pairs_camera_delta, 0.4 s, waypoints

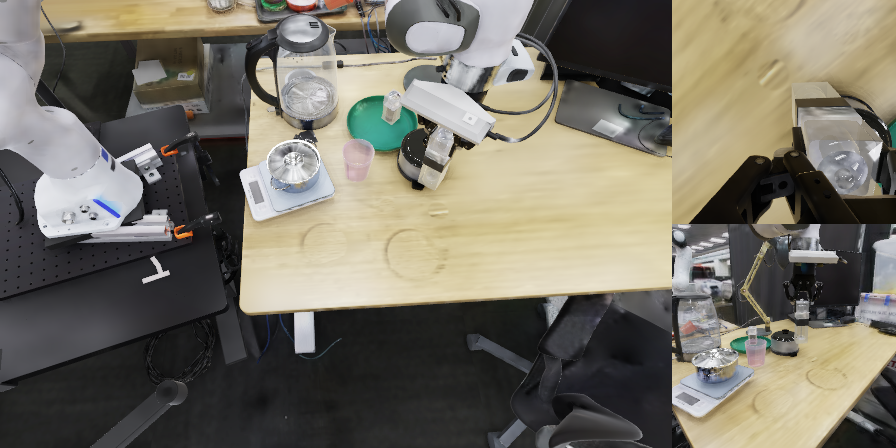R 204 -153 712, 1 45 89, -79 -54 28, 45. Camera 760, 0 -45 -89

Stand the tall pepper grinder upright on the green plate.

position x=-64 y=-87 z=+11 rotation rx=-0.4 ry=+1.2 rz=+3.8 grip=-40
